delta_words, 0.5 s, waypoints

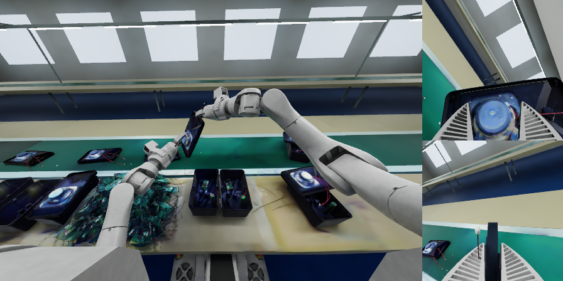R -70 285 660, -58 43 69, 81 39 44, 20. L -176 410 624, 29 9 95, 47 -88 -6, 73. Base. Camera 654, -1 56 83, 100 2 0

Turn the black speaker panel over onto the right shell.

R tipaway 0 close 20 L left 5 up 3 near 12 ccw 1 tipleft 1 open 2 B500500500
